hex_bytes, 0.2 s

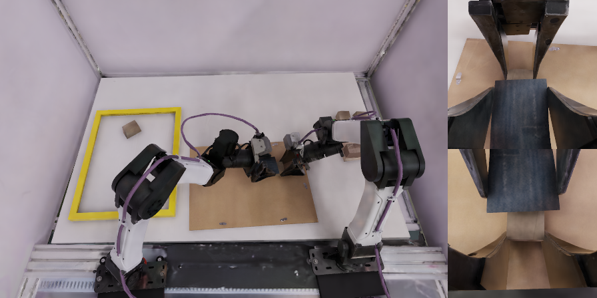R 178 832 415, -88 46 -12, -13 1 99, 38. L 132 788 408, 96 25 13, 14 -1 -99, 65. Camera 856, -2 86 51, 100 3 0

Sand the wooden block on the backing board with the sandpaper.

7EE7FE7FA7F37D980EFFF77681087A7F1801807BA2
